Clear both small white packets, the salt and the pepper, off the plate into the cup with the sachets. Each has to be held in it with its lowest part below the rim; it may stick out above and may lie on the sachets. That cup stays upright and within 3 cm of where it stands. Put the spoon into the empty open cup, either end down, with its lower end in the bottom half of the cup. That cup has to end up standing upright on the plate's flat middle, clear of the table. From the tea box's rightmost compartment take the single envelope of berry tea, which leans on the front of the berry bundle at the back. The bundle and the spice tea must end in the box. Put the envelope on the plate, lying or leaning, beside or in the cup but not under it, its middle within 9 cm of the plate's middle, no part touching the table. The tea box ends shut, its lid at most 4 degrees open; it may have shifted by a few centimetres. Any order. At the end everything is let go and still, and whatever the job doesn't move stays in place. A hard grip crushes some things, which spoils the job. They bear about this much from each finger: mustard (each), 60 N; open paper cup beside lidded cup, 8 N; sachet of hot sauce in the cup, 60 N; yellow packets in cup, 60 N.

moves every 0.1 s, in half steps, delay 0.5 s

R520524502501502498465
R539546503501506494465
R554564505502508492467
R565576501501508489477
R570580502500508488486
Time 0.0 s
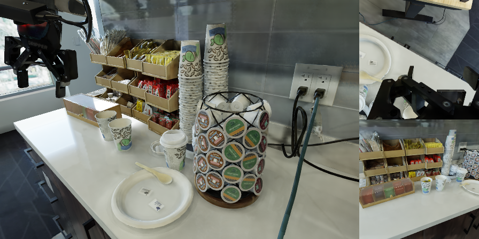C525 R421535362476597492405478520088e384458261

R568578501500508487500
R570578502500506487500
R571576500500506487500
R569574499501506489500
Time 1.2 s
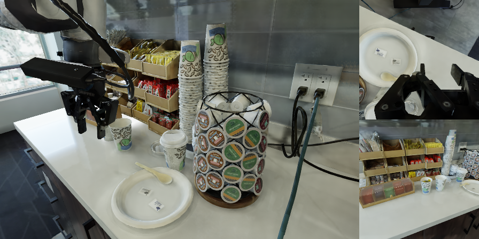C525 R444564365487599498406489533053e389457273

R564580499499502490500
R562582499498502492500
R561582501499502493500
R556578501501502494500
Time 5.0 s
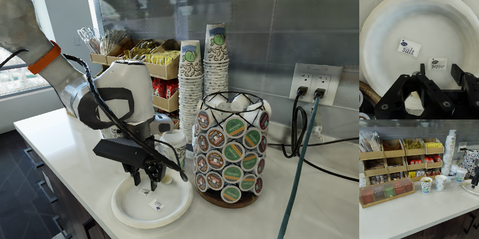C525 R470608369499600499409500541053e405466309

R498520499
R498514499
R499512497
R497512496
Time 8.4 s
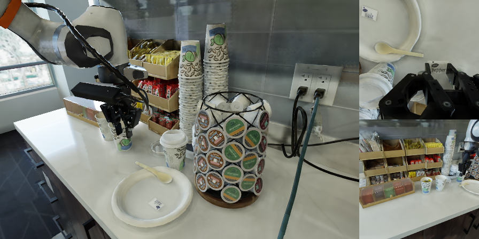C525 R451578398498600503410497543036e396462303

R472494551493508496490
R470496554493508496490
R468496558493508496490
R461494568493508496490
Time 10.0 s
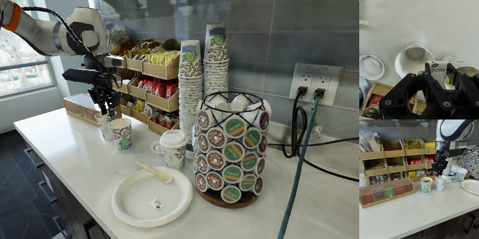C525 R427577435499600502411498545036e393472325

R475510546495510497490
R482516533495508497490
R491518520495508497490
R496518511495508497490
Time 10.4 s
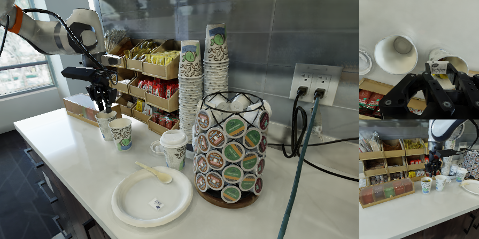C525 R421578444499600502411498546036e393477331

R499516506496508498490
R497512505496508498490
R497510505496506498490
R497510505497506496490
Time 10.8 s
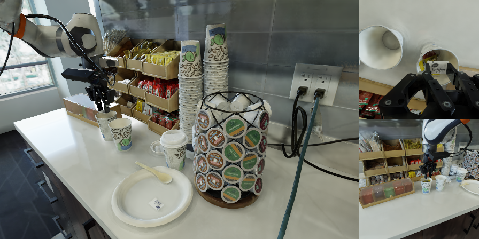C525 R417581450499600502411498546036e392481336

R496510507497506496490
R499506506499506497490
R500500504499508497490
R502496505499508497490
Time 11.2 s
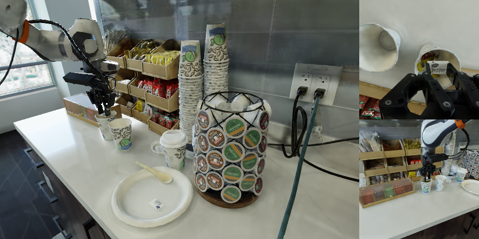C525 R417584451499600500412499547036e392484338

R502494505500508496490
R503492504500506496490
R501494503500506496490
R502494501500506496490
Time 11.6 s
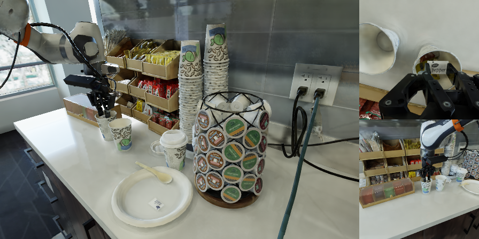C525 R416587451498600500412499547036e392485339

R503496499
R505498498
R508498498
R508498498
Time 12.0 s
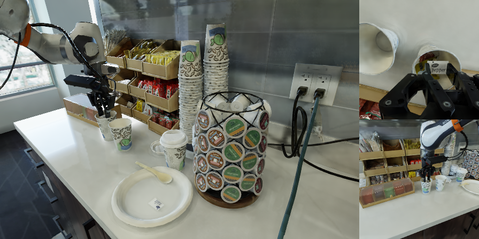C525 R416586452498600500412499548036e392485339

R506498497
R504500497
hold
hold
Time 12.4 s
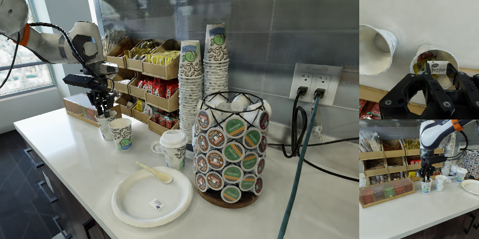C525 R416586452499600500413499550036e392485339

hold
hold
R501500498499500502514
R501500498499500502508
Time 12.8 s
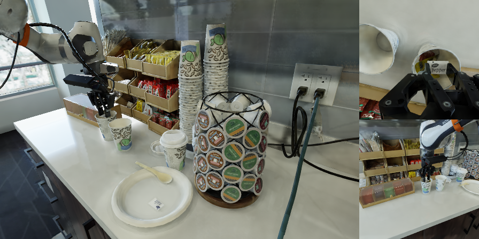C525 R417586452500600500413500550036e392485339

R501500498499500502508
hold
hold
hold
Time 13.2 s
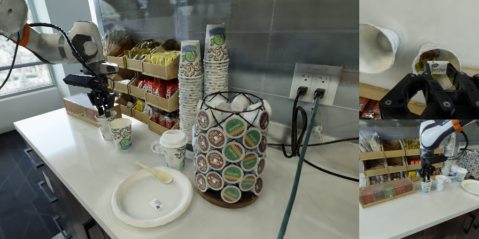C525 R417586452500600500413500550036e391485339

hold
hold
hold
hold
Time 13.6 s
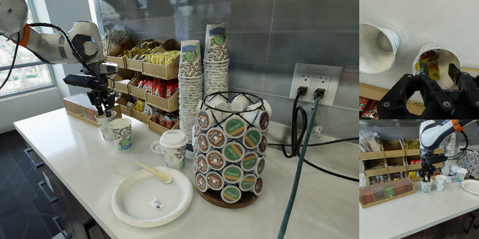C525 R417586452500600500413500550044e392485339

R496500500
R496494500
R496486500
R496472503
R496458503
R462440520508498489500
R429426539518498476500
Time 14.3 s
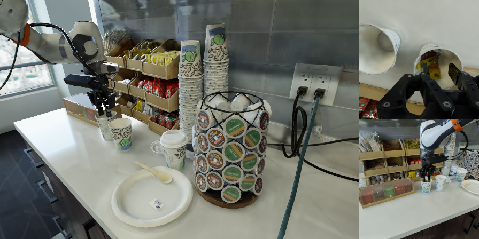C525 R417586451500600500413501550044e392485339

R406440547523498467500
R399460548525498463500
R408484539524498465500
R423500533524500468500
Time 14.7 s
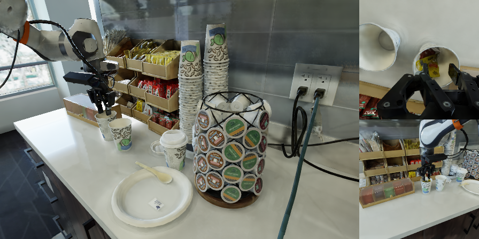C525 R417582453500600500413500550044e390484339

R430506532524500468500
R432506533524500468500
R428508536524500468500
R425510541526498469500
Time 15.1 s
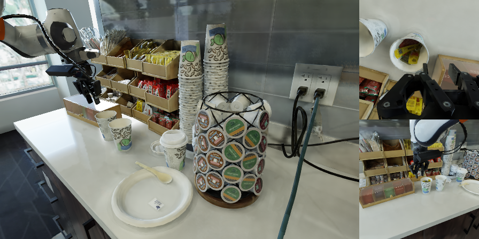C525 R401574461516598511413509548044e383482337

R423512545526498469500
R424522547526498469500
R426526553526498469500
R425530559526496469500
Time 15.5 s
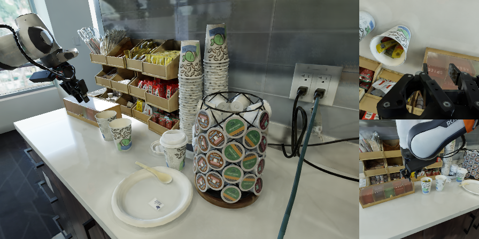C525 R389574466531593521415518550044e374483337

R446522553520496477500
R452534554519496478500
R458544557519496478500
R459552559519496478500
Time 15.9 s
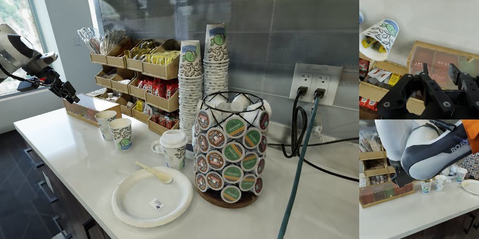C525 R377577471545584530418525552044e365486338

R461548551517496482500
R465546547514496483500
R472540544512496486500
R476532539512496486500
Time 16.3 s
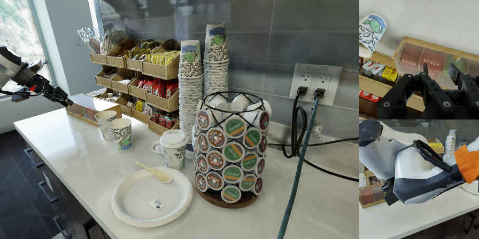C525 R369582476553576536421529554044e357494341

R479528534511496488500
R482522529510496490500
R482518524507496490500
R486514522507498492500
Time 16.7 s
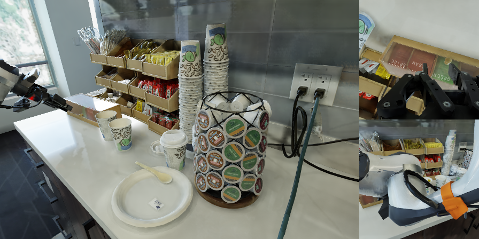C525 R364590481558571541423532555044e352503345

R487512520507498492500
R488512518507498492500
R486512517507498492500
R488508514507498492500
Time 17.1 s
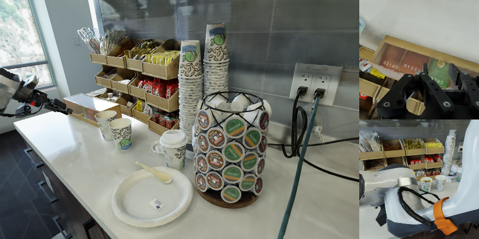C525 R362595484560567543424533555044e350509347

R490504510504498493500
R493500510504498493500
R493496508503498495500
R493496508503496495500
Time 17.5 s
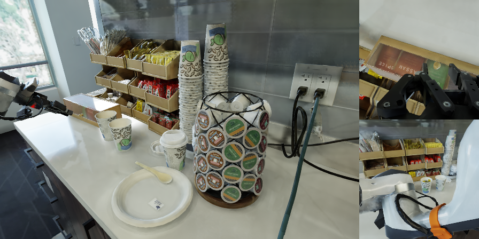C525 R361597486561566544424533556044e350513348

R494496506503496495500
R495500504
R496502503
hold
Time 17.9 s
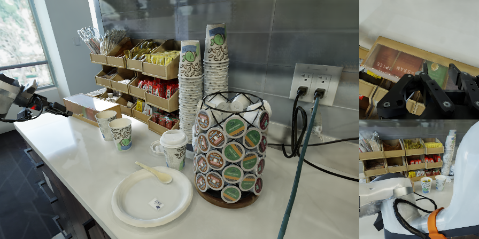C525 R361598486562565544425534556044e349515349

hold
hold
hold
hold
